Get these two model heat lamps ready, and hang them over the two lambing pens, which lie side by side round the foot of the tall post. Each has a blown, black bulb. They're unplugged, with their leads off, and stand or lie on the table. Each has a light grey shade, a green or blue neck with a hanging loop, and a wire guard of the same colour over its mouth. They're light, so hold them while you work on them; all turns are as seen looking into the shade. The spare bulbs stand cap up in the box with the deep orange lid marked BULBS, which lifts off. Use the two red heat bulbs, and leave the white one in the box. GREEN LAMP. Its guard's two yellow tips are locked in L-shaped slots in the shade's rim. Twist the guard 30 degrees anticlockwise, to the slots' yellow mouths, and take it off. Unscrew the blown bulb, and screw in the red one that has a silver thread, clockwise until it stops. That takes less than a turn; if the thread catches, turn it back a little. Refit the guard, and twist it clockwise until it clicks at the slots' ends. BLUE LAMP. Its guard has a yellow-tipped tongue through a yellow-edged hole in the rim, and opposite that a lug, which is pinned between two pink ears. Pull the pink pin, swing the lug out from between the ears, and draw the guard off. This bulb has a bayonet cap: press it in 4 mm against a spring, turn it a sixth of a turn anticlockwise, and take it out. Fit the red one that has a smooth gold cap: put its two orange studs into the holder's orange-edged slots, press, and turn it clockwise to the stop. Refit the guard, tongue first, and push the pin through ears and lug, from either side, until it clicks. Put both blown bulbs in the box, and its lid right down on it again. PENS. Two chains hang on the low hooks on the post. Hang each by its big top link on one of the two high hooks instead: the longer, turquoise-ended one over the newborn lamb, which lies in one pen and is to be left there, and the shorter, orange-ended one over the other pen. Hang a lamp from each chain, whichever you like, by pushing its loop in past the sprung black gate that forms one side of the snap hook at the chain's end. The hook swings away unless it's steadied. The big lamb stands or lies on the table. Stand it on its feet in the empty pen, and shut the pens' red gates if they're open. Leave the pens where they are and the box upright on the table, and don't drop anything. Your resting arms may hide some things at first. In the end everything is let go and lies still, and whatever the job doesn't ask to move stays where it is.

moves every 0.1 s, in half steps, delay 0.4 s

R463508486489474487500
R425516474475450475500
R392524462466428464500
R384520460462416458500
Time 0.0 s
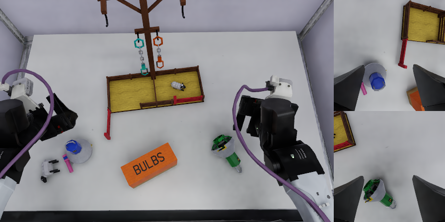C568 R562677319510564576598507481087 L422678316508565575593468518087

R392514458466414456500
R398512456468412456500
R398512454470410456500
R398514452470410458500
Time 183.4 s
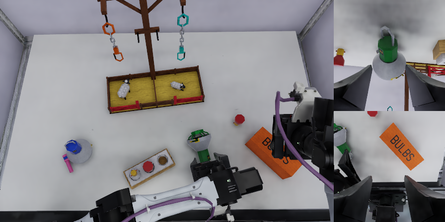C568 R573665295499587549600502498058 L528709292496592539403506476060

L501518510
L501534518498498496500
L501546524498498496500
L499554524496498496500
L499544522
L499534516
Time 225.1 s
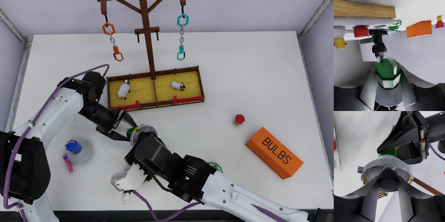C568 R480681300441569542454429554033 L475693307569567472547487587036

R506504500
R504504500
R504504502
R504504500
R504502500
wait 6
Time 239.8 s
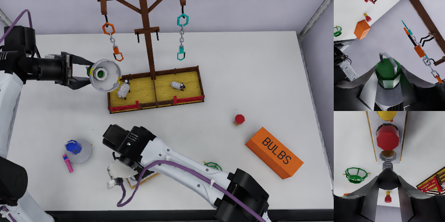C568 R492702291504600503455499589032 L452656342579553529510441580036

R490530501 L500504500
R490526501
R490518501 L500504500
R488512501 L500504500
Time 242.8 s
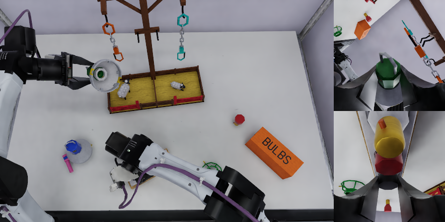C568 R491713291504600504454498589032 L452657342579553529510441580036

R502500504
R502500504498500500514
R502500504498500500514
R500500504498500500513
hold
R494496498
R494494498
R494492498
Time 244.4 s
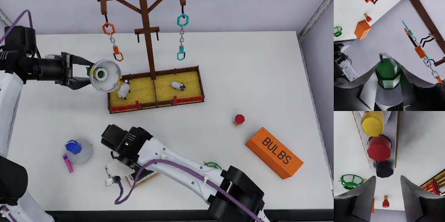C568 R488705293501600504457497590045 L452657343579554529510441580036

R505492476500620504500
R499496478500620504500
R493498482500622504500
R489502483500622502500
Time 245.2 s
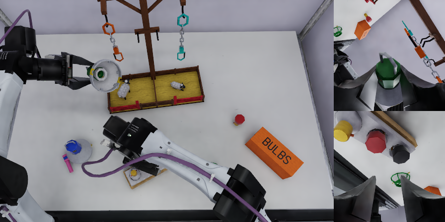C568 R491701288501600501546498589045 L452657343579554529510441580036

R474504505500622500500
R472504508498622500500
R471504512498622500500
R471504516498622500500
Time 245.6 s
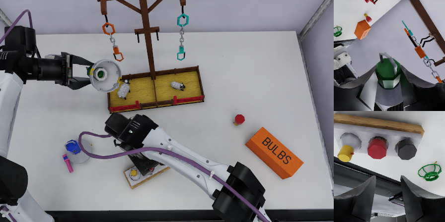C568 R489701287500600500581500558045 L452657343579554529510441580036

R479504513500590498500
R487502509500560498500
R496502508500534498500
R500502506500520498500
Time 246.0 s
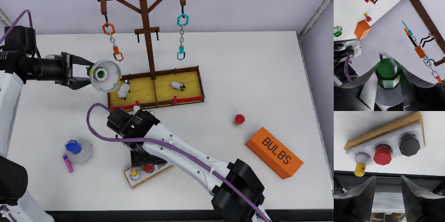C568 R485702288499600499600501502045 L452657343579554529510441580036

R502502506500514498500
R502502506502510498500
R504502504502508498500
R504502504
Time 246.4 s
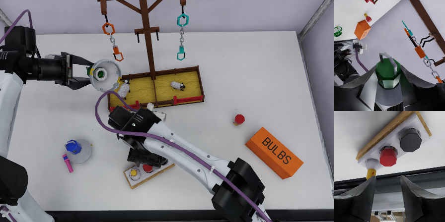C568 R483702289499600499597501474045 L452657343579554529510441580036

R504504502
R504504502
R504504502
R504502502
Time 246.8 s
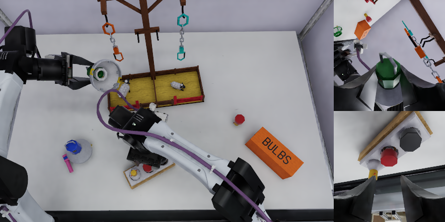C568 R483702289499600499595501470045 L452657343579554529510441580036

R504502500
R504502500
hold
hold
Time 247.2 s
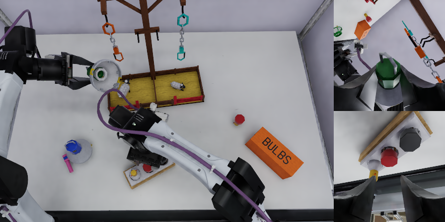C568 R483702289499600499595501469045 L452657343579554529510441580036

hold
hold
hold
hold
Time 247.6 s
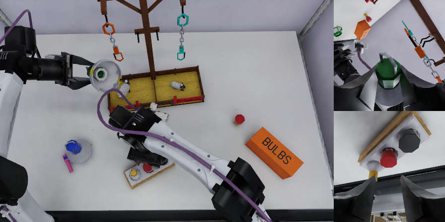C568 R483702289500600500595500469045 L452657343579554529510441580036

hold
R498516500502498500500
R500532500504498500500
R500540500506498498500
R496532502506496500500
R488510505508498504500
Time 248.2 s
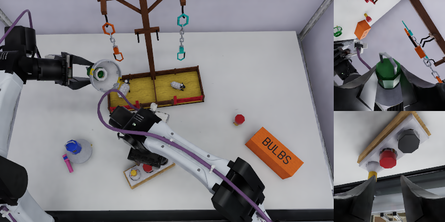C568 R483702289500600500595500469045 L452657343579554529510441580036

R488500507506498504500
R492496504
R494494502
R494502500
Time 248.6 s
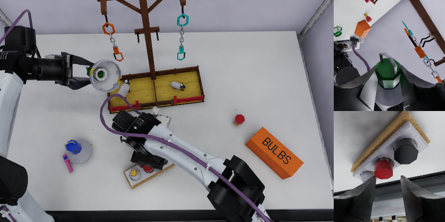C568 R485709289503600500595498469045 L452657343579554529510441580036

R494510500
R496514500
R498518498
R496520498
R496520498
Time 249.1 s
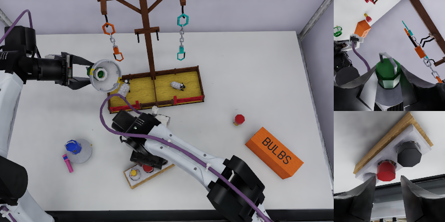C568 R484709290501600502595499469045 L452657343579554529510441580036

R496518498
R496512498
R496508498
R496504498
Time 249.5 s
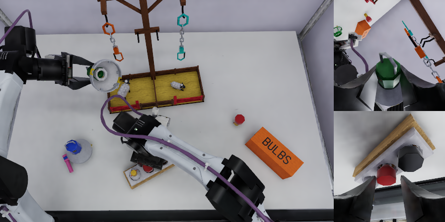C568 R484712290501600502595500469045 L452657343579554529510441580036

R498506498
R498504496
R498504496
R498504496
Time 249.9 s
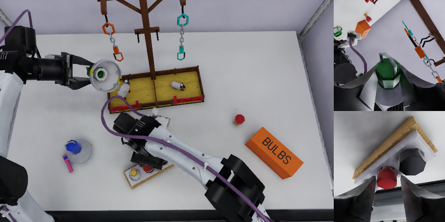C568 R484713290501600502595500469045 L452657343579554529510441580036

R498504496
R498504496
R500504498
R500504498
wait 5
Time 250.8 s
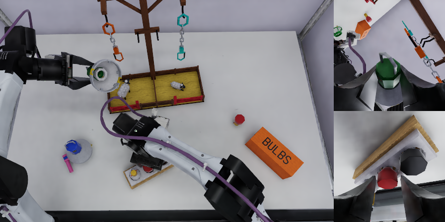C568 R484713290501600502595500469045 L452657343579554529510441580036

R500500500500500500460
R500500500500500500460
R500500500500500500468
R500500500500500500469
R500500500500500500469
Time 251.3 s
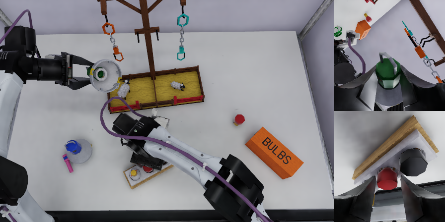C568 R484713290501600502595500469039 L452657343579554529510441580036

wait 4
R500468500
R502436500
R506402496502492502490
R510378495504484504490
R533376484508456506490
R550372473514430509490
R558372469521410513490
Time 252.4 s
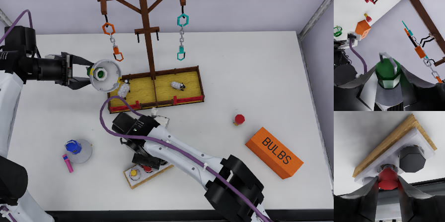C568 R483710290501600502595500470032 L452657343579554529510441580036

R560374469525400515490
R558392473527396511490
R553410479530394508490
R547424483532394504490
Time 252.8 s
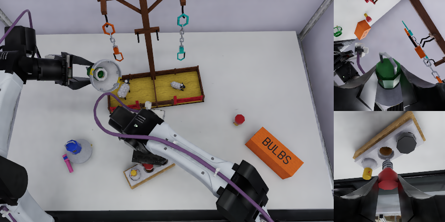C568 R485697289498600505599503489032 L452657343579554529510441580036

R543428486534394504490
R536428492538394504490 L536494468488508501490
R530428498542394506490 L572488436474516503490
R522432503546396506490 L589512407466522504490
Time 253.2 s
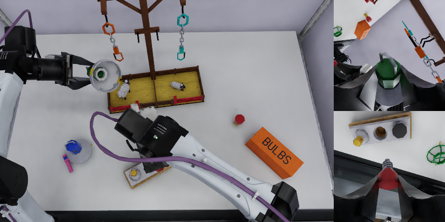C568 R492683285488598513593507537032 L452657343579554529510441580036

R516434507548396507490 L594532393464522506490
R507440512552398505490 L568568392466518506490
R503444516554400505490 L548586394468512508490
R497448518556402503490 L535594406475510509490
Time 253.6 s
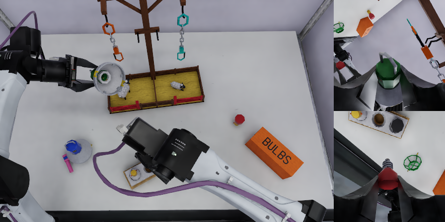C568 R498675282481596519563498577032 L458657339580556522515446583036

R491448522560402503490 L532596420486510507490
R485450525562404501490 L530600432492510506490
R479452527566404502490 L527602439494508504490
R474456531568408500490 L518582457
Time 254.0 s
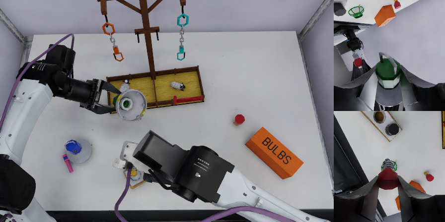C568 R502669280471593525520480596032 L470669322580560500527465590036

R468458532570408500490 L513564473
R464460536572412500490 L511530491508498500490
R458462540574412500490 L506508500510498499490
R447472547572420502490 L504494502508498498490
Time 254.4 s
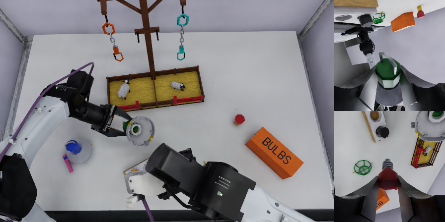C568 R503667281463587531474458587032 L474687310577562488533476591036

R437480553570428502490 L502492498
R431486552552448509490 L500492494
R431486548537466514490 L500494492
R432486542523480519490 L500494492
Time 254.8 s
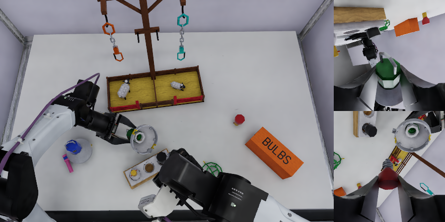C568 R502669284454581536439442554032 L475694308577563489534475591036

R436498539515488519490 L500494494
R442506537509494517490 L500498496
R446508535507496516490
R458494528505498518490
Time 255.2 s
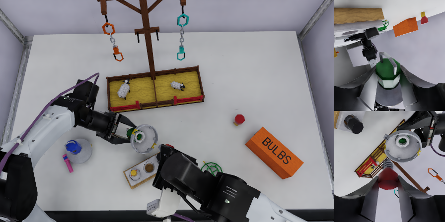C568 R496673289449576540426437524032 L475693308577562490533473590036

R471484520505498518490
R481474515505498518490
R483472511503498516490
R485476509503498516490
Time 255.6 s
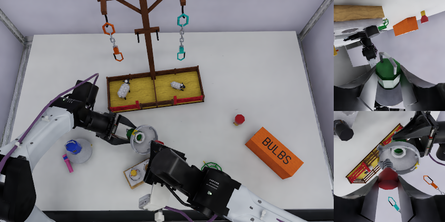C568 R490678293448575541425437520032 L475692307578562490533473591036

R487476509501500514490
R490478507501500514490
R492482504501500510490
R494486502502500506490
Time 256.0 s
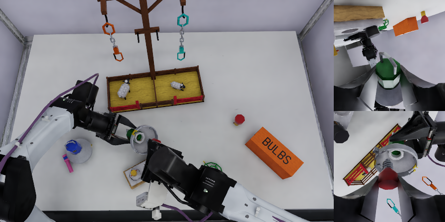C568 R488679294446573541426435519032 L475693307577562490533473591036

R498490500
R502492500
R502494498
R502494498
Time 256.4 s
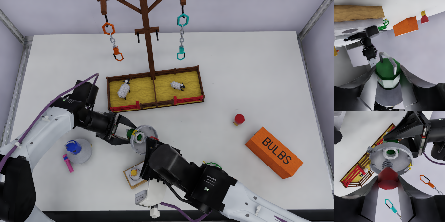C568 R487677296443571541429432518032 L475693307577563490533473591036

R502494500
R502496500
hold
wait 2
R496504504500500502490 L504502502
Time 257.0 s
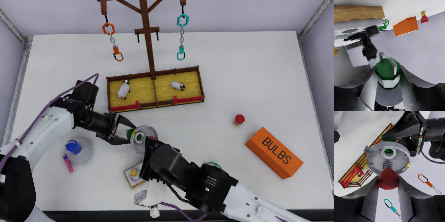C568 R486676296442570542430431518032 L475693307577563490533473591036

R492508506498498502490 L506502504
R489512509 L506502504
R487518511498496504490 L504502506
R485520511 L502502506
R483526511 L502502506
R483536511498494500490 L502502506
R485540509496494498490 L502502506
R490536507496496496490 L502502506
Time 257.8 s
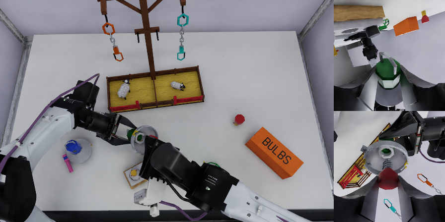C568 R486675296440568542432429518032 L476693307577562490533473590036

R490530505498496496490 L502502506
R492526504498496496490 L502502506
R492524502498496496490 L502502506
R494526502498496496490 L502500504
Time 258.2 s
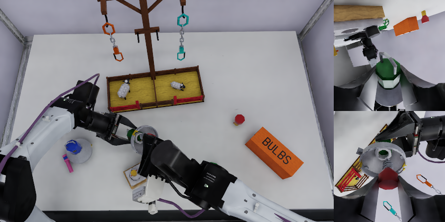C568 R484676298438567541433428518032 L476693307577562490533473590036

R494526502498496494490 L502498504
R496524502498496494490 L502496504
R498518502 L502496504
R500508500
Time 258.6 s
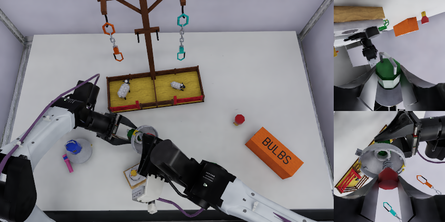C568 R484676298438567541433428518032 L476693307577563490533474591036

hold
hold
hold
R496504500
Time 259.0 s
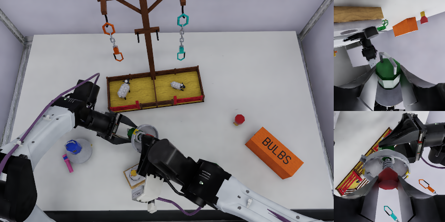C568 R483679298439569539431429517032 L476693308577563491533473591036

R494508502
R490512503
R488516503500502498490
R490512501
R494506502
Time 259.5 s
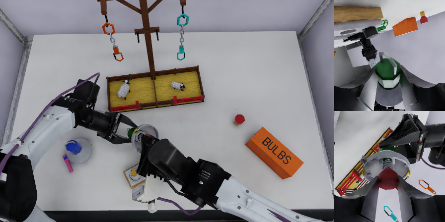C568 R483680298439569539431429517032 L476693308577563491533473590036

R496504504490514507490
R494504504479526515490 L500496498
R494502504469536522490 L500496498
R494498504463544526490 L500496498
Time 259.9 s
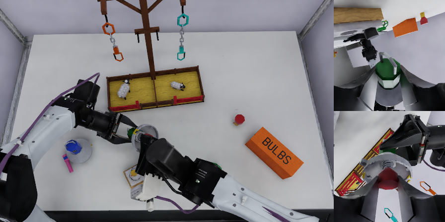C568 R482682299440569539431430517032 L476693308577563491533473590036

R496496504458548528490 L502494498
R498496506458550528490 L502494498
R496496506456550530490 L502492496
R496498504456550530490 L502492496
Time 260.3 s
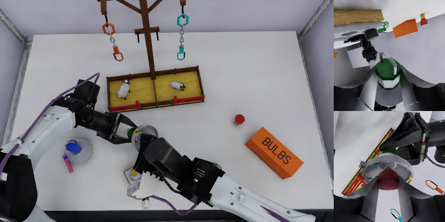C568 R482682300439569540437428528032 L476694308576564491533473590036

R494498502454550530490 L502494496
R492498502454550530490 L502494496
R494498502465538522490 L502494496
R494500500477526515490 L502494496
